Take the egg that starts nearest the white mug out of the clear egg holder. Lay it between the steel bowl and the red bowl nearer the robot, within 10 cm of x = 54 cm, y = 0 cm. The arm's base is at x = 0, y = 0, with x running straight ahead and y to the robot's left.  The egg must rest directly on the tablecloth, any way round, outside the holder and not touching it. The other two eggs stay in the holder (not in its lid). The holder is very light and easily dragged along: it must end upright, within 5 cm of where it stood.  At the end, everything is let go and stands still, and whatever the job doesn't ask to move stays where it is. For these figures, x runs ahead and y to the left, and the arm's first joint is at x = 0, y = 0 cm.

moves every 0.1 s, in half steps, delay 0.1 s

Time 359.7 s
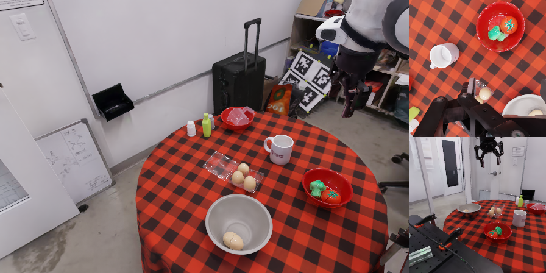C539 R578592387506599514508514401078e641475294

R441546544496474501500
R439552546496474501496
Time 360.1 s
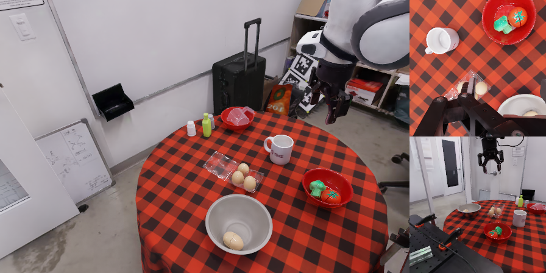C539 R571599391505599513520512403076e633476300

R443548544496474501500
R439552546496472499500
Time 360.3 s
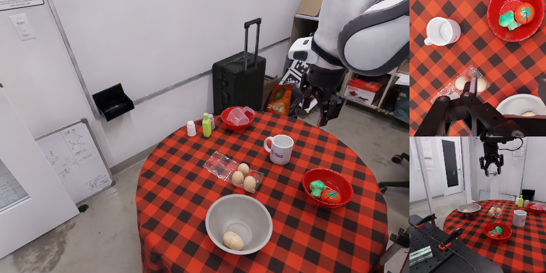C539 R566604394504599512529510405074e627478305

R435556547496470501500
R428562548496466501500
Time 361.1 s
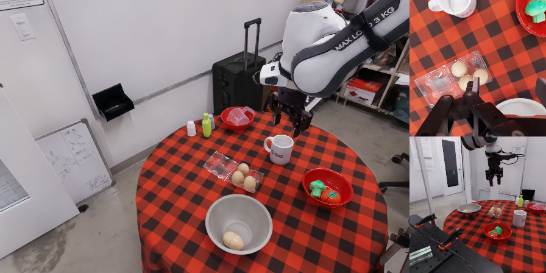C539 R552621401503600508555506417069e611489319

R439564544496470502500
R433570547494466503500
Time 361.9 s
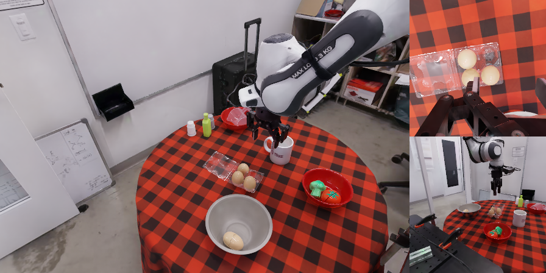C539 R540640408502600504576502436069e601504332

R445570539496470502500
R443574540494468503500
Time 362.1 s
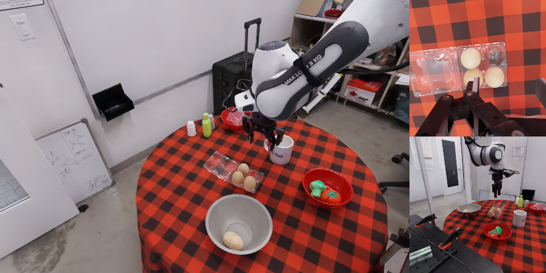C539 R538644410501600504579501439069e599508334

R452564536494472503500
R460558535496476501500
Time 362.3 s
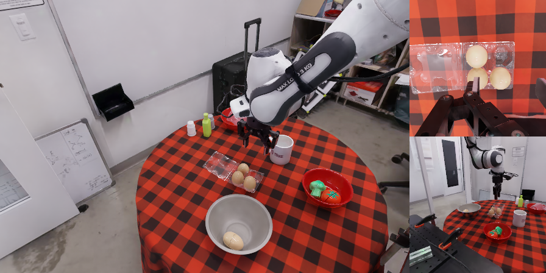C539 R534650411500600502584501446069e597514338

R468550532496478501500
R469542528496480501500
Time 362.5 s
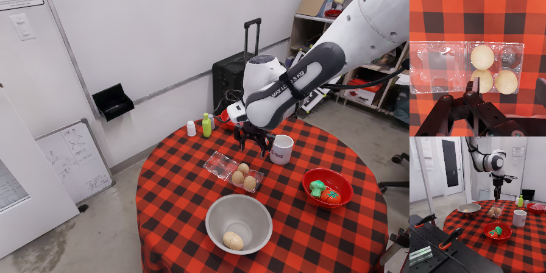C539 R532655413500600502587501450069e596518340

R473536526496482499500
R477530523498484498500
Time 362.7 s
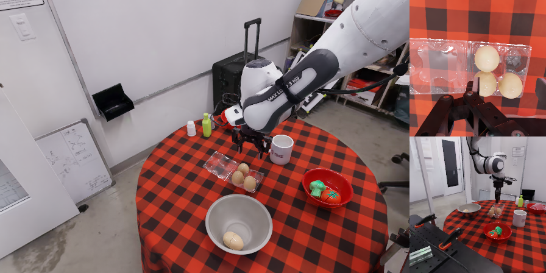C539 R531658413500600501589501454069e595521341

R479524523498486498500
R482518520498486500500
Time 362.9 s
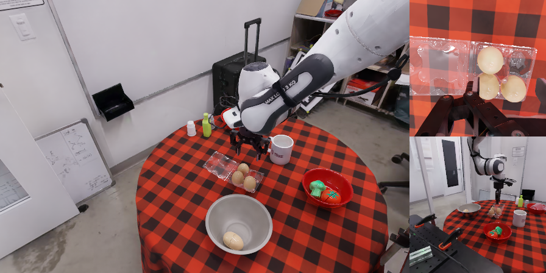C539 R530659414500600501590500456069e595524342

R484516518498488500500
R486516518498488500500
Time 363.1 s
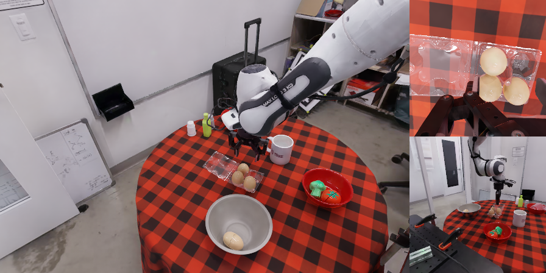C539 R529661415500600501591500459069e594526343

R486516518498490498500
R488512516498492498500
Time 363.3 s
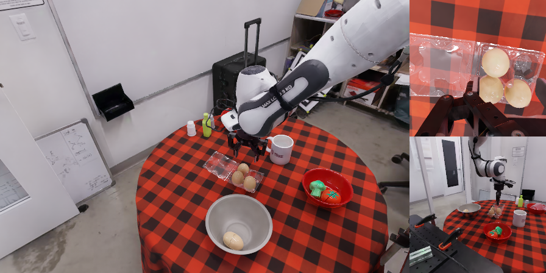C539 R528663415500600500592500460069e594527344

R490506513498494500500
R492502513
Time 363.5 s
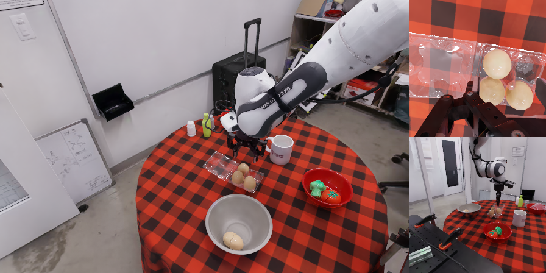C539 R528664415500600500592500461069e594528344

R493498511
R493496511
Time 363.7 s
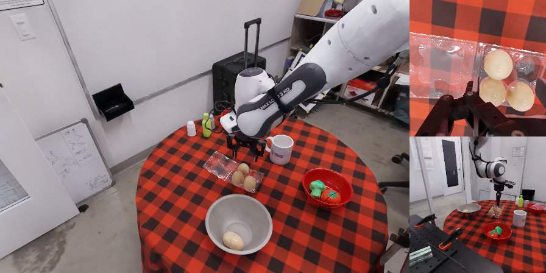C539 R528664416500600500592500461069e594529344

R493496511
R495498509
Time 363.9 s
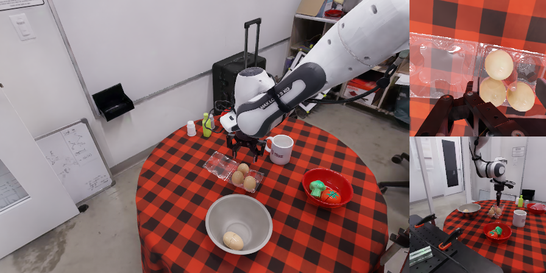C539 R527663416500600500593500462069e594529345

R497500506
hold
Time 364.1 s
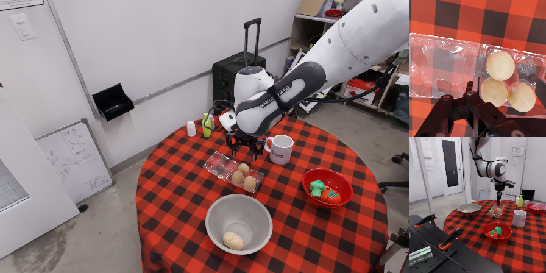C539 R527663417500600500593500463069e594530345

hold
hold
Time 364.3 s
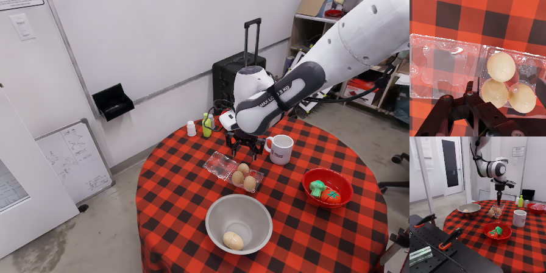C539 R527663417500600500593500463069e594530345

hold
hold
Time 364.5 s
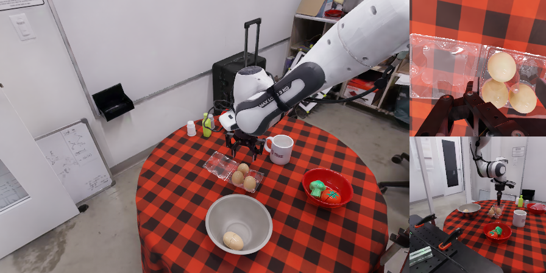C539 R527664417500600499593500463069e594530345

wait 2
R500510502
R499524504
R497542506500498500500
R495556509
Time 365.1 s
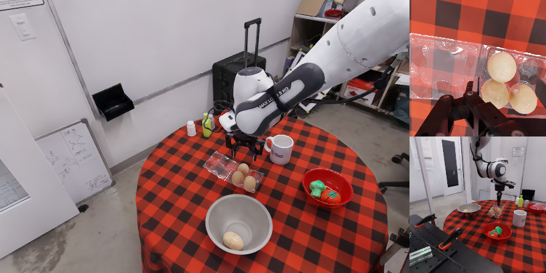C539 R527665417500600499593500463069e594532346

R495564509
R493566509
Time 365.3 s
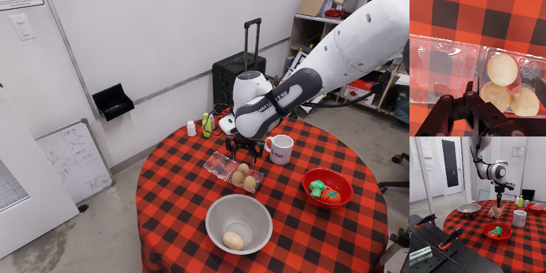C539 R527670417501600498593499464069e593535346

R493556511502498502494
R491548511502498502494
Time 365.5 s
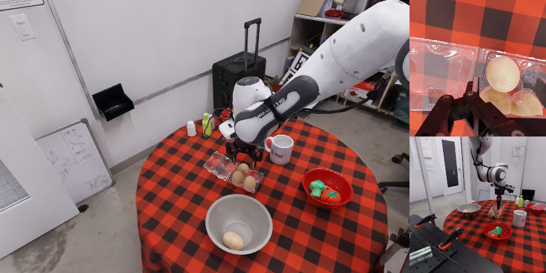C539 R528674416502600498593498464067e593538347

R491534511504500503490
R491522511504500503494
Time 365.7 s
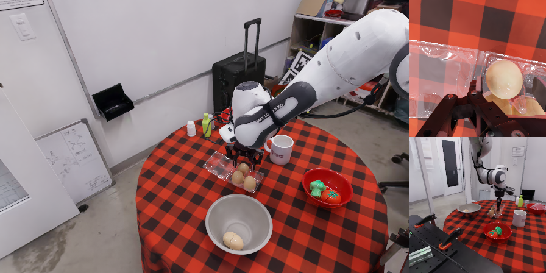C539 R528677416502600498593497464062e592541347

R493514509504500503489
R495508509504500503493
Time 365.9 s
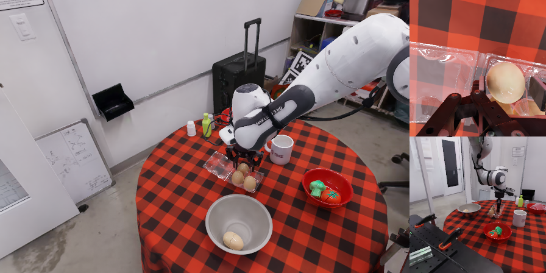C539 R528678416502600498593497464056e592542347

R495504507504500503460
R495504507504500503460
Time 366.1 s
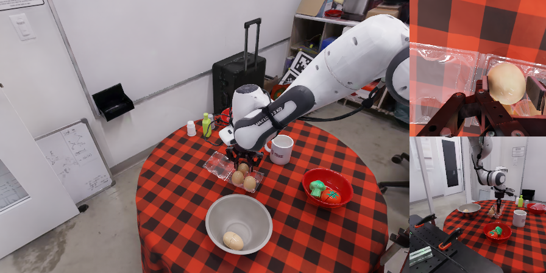C539 R528679417502600498593497464047e592542348

R495504507504500503460
R495504507504500503460
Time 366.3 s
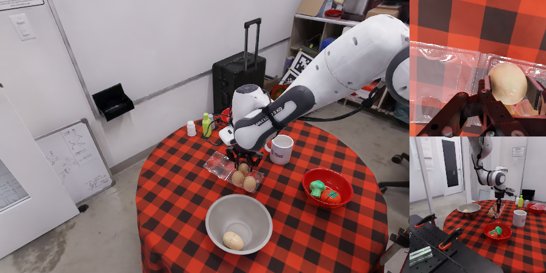C539 R528679417502600498593497464045e592542348

R495504507504500503460
R497504504502500504460
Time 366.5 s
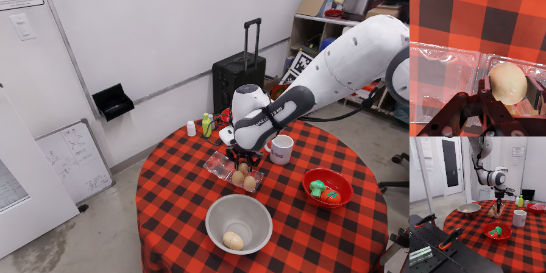C539 R527678417501600498593498464045e592542348

R498504502
R500504502
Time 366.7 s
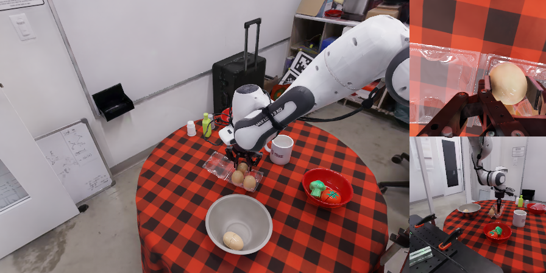C539 R527678418500600499593499464045e592543348

R502504500
R502504498
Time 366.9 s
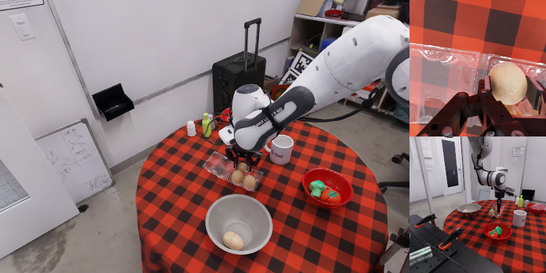C539 R527679418500600499593500464045e592543348

R505498493
R509494491
R512480486
R514466484
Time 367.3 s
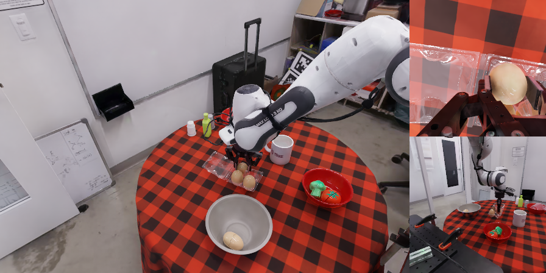C539 R527679418500600500593500464045e592542348

R518438480
R517412478
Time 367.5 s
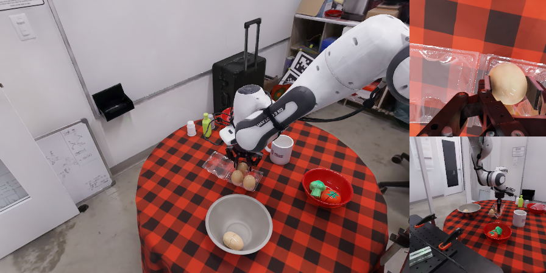C539 R527678418499600500593501464045e593541348

R522386471
R529370462
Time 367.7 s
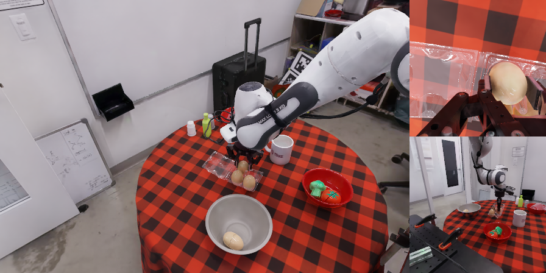C539 R527673418498600501593502464045e593536347

R531396462
R531428462495500495490
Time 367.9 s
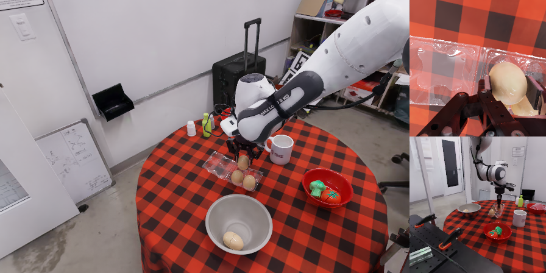C539 R527665417498600501593503464045e595531346

R530458466495500495490
R524476471495500495490
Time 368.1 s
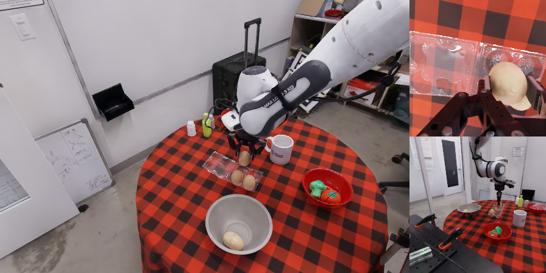C539 R528662416498600501593502464045e596527345

R521482475495500495490
R516480482
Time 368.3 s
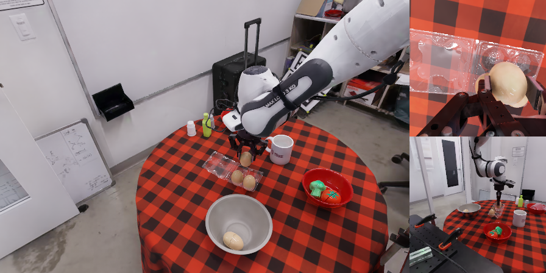C539 R529662415499600501594501465045e596526345

R512478486
R509480489
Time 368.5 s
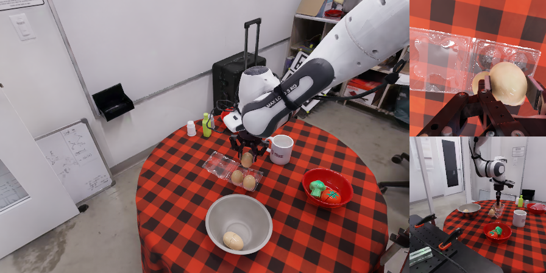C539 R530661414499600500594501465045e596525344

R505486493
R503494496
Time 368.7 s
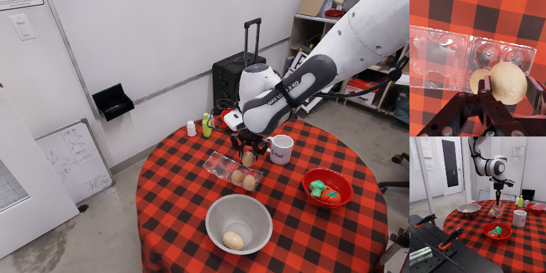C539 R531659413500600499594500465045e597523344

hold
R500506500
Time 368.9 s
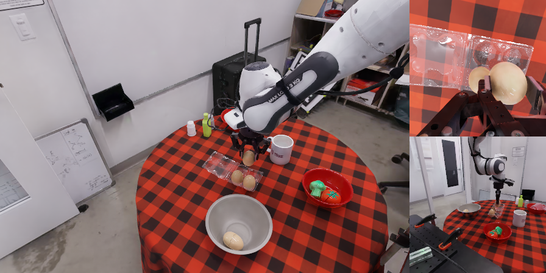C539 R531659413500600499594499465045e597523344

R498508502
R497506504
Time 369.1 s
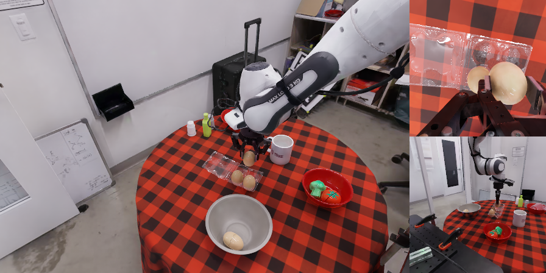C539 R531659412500600499594499465045e597522344

R495504505
R495504505
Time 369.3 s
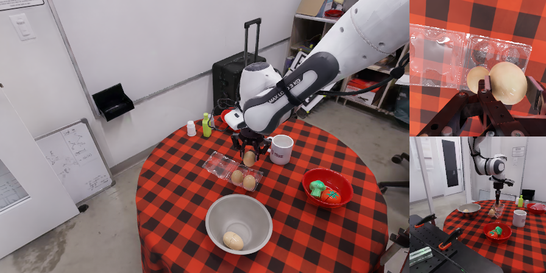C539 R531659412500600499594499465045e597522344

R495504505
R495504505
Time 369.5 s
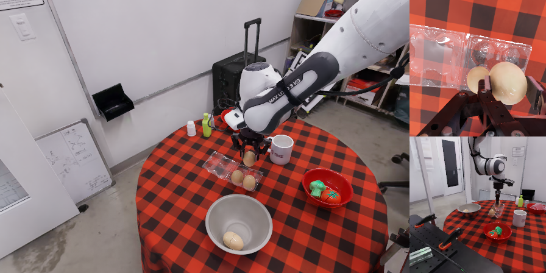C539 R531659412500600499593499464045e597523344

R495504505
R495504505
R495504505
R495504505
R497502504
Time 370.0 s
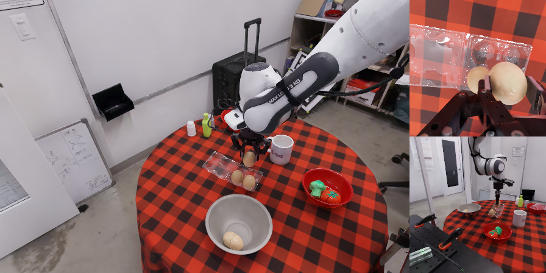C539 R531659412500600499593499464045e597523344

R497502504
hold
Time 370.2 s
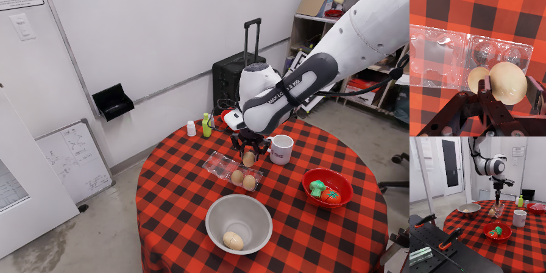C539 R531660413500600499593499464045e597523344

hold
hold
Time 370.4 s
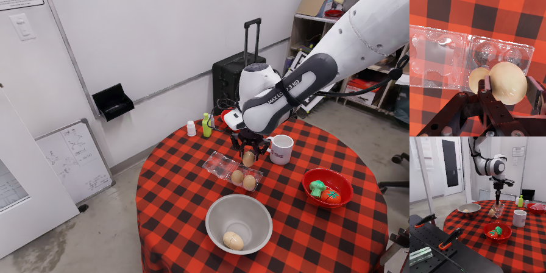C539 R531660413500600499593500464045e597523344

hold
hold
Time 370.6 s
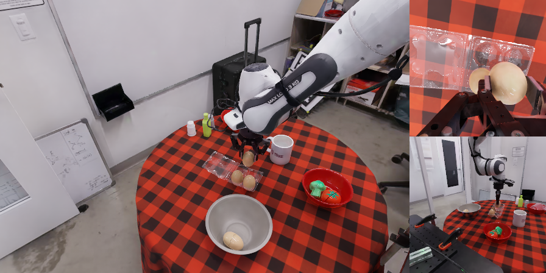C539 R531660413500600499593500464045e597524344

R514496482
R524494465
R540492438
R556486418
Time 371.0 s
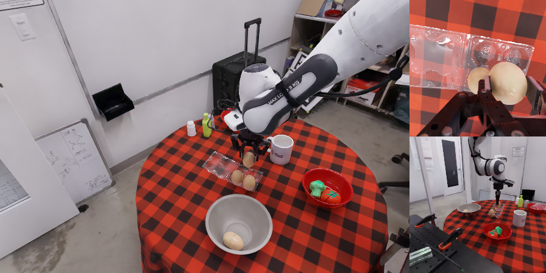C539 R532661411500600499593499464045e597523344

R559480414
R567476407
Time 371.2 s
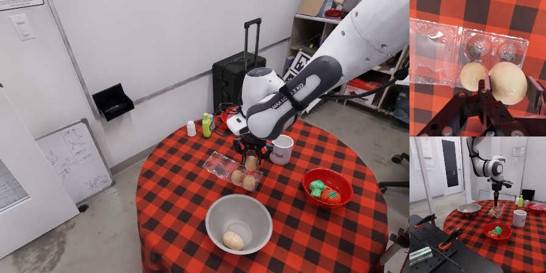C539 R534662406500600499593499465045e598520343

R570478404
R569480408
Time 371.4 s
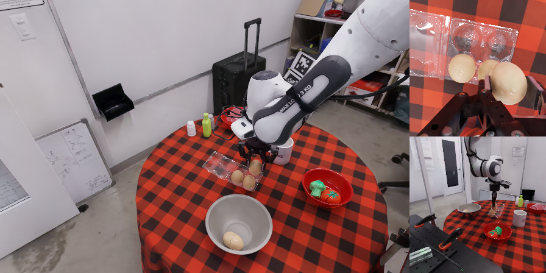C539 R537662403500600499594499465045e598517341

R571492406
R571500406
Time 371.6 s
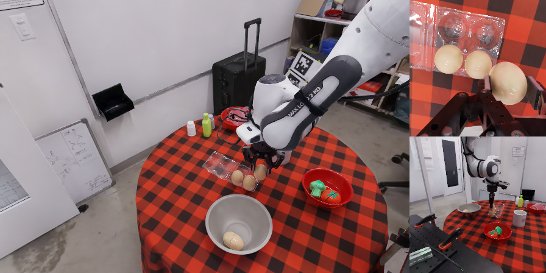C539 R540662397501600498594499465045e600514340

R566504415
R560520420
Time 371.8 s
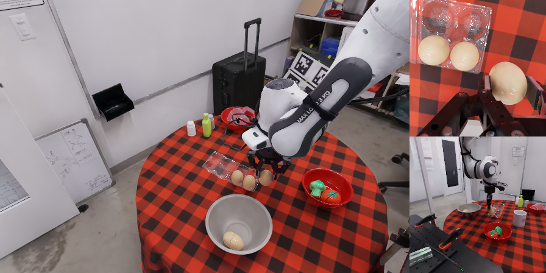C539 R545664390500600498594499465045e601511339

R556530430
R549536439
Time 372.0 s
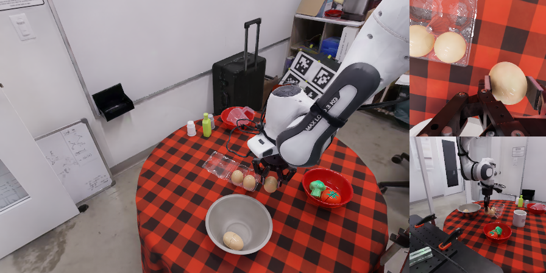C539 R548667385500600498594499465045e601511338

R539524459
R531526474
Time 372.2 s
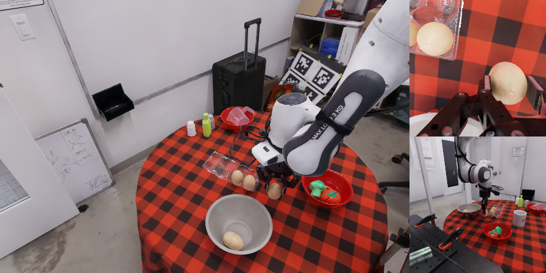C539 R550670381500600497594499465045e600511338

R524528485
R521530489
